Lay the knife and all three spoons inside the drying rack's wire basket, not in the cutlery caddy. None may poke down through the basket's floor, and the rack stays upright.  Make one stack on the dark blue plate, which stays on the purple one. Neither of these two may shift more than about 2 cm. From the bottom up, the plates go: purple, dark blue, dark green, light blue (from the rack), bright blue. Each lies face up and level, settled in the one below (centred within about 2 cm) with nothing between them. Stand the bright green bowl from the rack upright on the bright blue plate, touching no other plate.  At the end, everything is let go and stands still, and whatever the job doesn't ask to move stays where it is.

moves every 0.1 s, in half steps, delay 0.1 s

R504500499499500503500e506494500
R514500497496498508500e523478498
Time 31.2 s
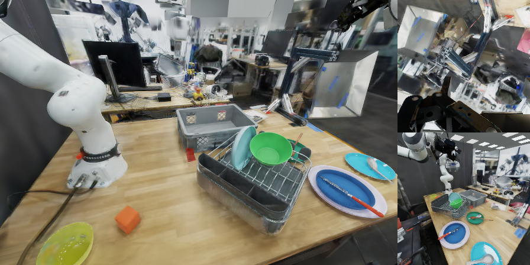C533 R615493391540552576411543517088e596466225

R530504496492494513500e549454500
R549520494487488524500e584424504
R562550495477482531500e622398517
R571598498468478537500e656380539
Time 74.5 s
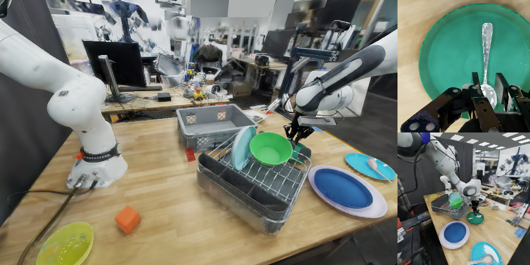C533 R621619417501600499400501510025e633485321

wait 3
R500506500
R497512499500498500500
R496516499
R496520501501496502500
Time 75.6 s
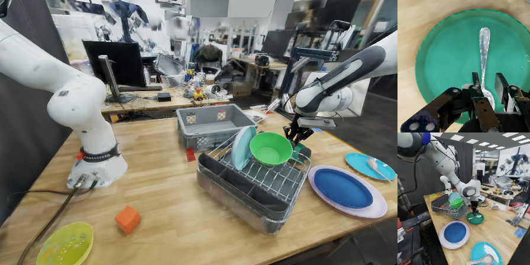C533 R620620415499600498400500509025e634485321

R497532510502494499500
R498532511502494499500
R498532513
R499532515
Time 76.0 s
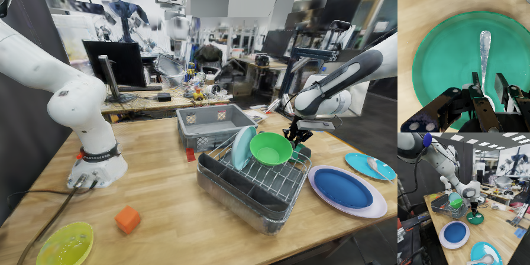C533 R619623414499600498400500509025e634486322

R500532517
R498534518
R498532520
R498532520
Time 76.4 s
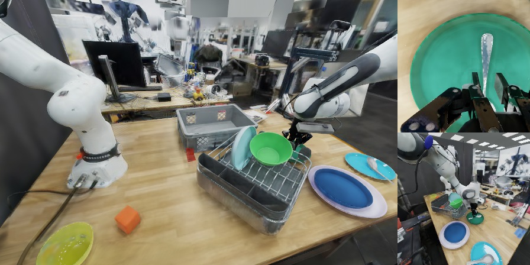C533 R619626414500600498400500508025e633488322

R499534522
R499530522
R497530522
R497530522
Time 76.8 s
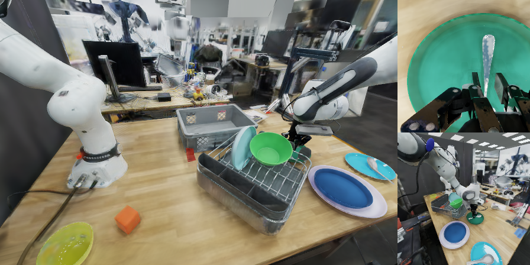C533 R619628414500600498400500508025e633489323

R497532522
R498532520
R498534520
R498534520
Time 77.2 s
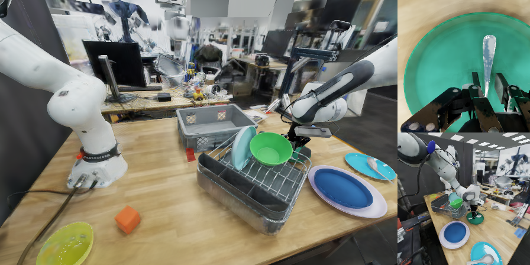C533 R619630414500600498400500508025e633491324

R499532522
R499532522
R500500500500500500500
R500500500
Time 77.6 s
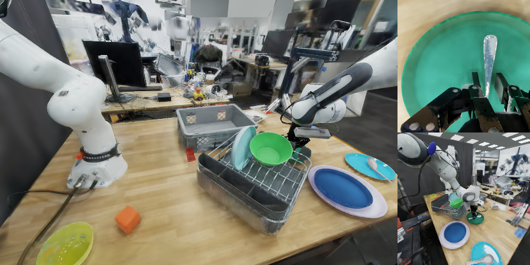C533 R619631414500600498400500508025e633492324

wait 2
R500500500500500500475
R500500500500500500475
R500500500500500500478
R499502498500500500488
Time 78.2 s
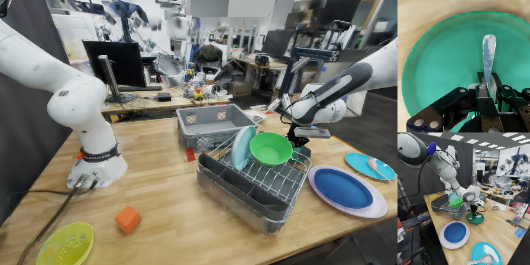C533 R619631414500600498400500508010e633492324

R500502500500500500492
R500502500500500500492
R500502500500500500492
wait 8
R500476500
R500452500
R500406500
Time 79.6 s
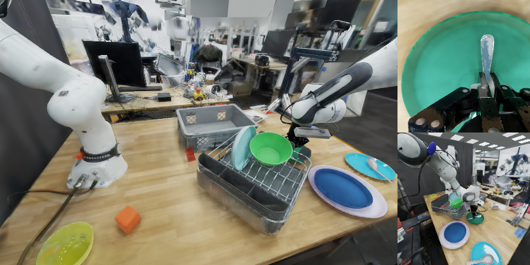C533 R619631414499600498400500508008e633491323

R501366497
R497338486
R496326476
R481334452497488497492
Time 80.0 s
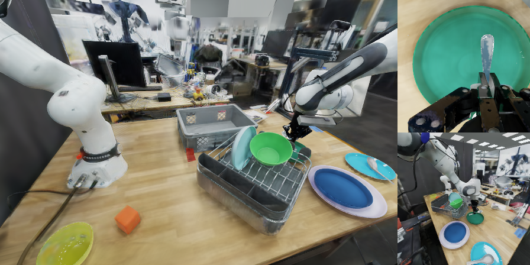C533 R618615416498600499400499508008e634482319

R469346435498476494492
R459374419500470494492
R455396414499466492492
R454422412499468492492
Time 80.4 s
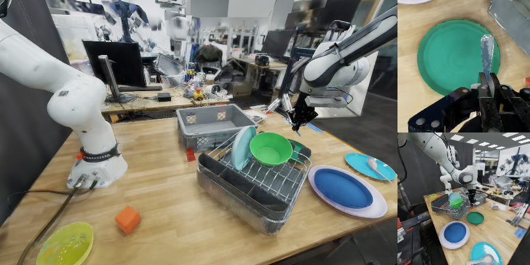C533 R611593410498600499400498498008e634467309

R455438414500468494492
R458450422500470494492
R458458423502470493492
R455464425502470493492
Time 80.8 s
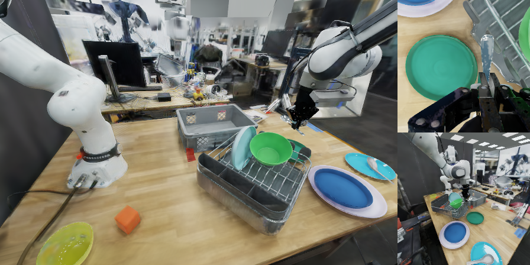C533 R603585400500600499401500485008e633459301

R453468427504470494492
R450476429505470496492
R448480431507470495492
R449484433507470495492
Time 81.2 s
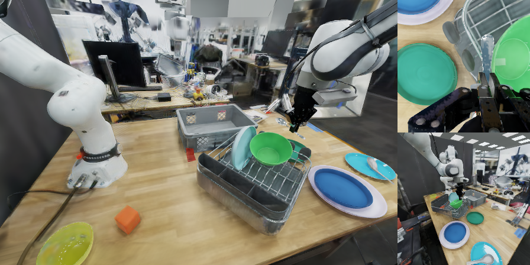C533 R595582388501600498404501471008e632454294

R447486434507470495492
R445486434507470495492
R447486438507472495492
R447486438508472497492
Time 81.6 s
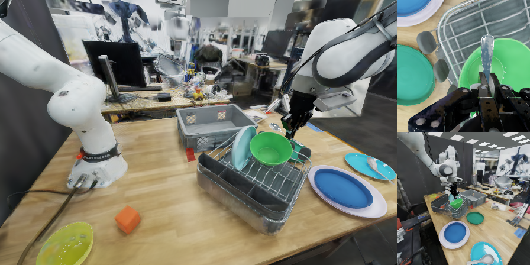C533 R584582376503600499410502456008e631451288

R445486439508470497492
R447486440508472497492
R445486439508470497492
R443486440508470497492
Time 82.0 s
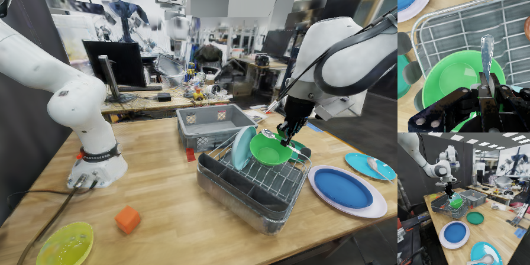C533 R575582365504600501417503444008e629449284

R443486441508470497492
R445504445508472497492
R449520450509472497492
R454530459508474497492
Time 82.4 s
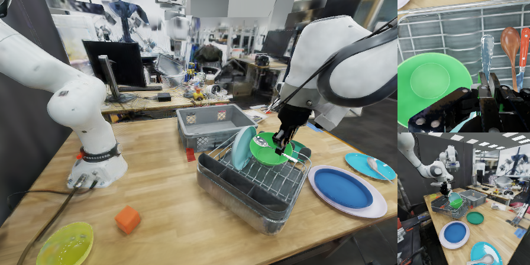C533 R566583354504600502426505433008e628448281

R466552476508482497492
R476572493506490500492
R484586508504496501492
R488596515
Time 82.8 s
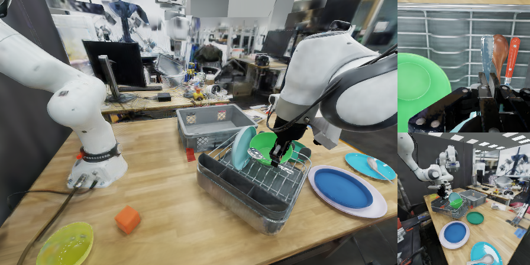C533 R562588348505600504433506426008e625449281

R491596522
R492586524
R488568525506502500492
R484554527506502500492
